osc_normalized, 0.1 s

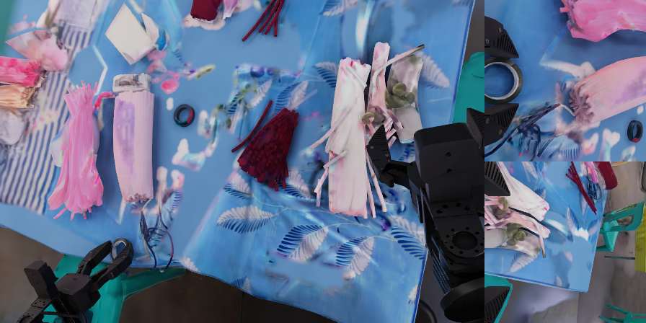R 484 -230 155, 80 14 -59, 16 -99 -1, 108. L 233 440 23, 63 0 -77, 0 -100 0, 61. Camera 302 -197 720, 19 41 -89, 7 -91 -40

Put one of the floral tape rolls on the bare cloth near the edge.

[0.000, 0.000, 0.000, 0.000, 0.000, 0.000, -1.00, -0.001, 0.000, -0.020, 0.000, 0.000, 0.000, 0.64]
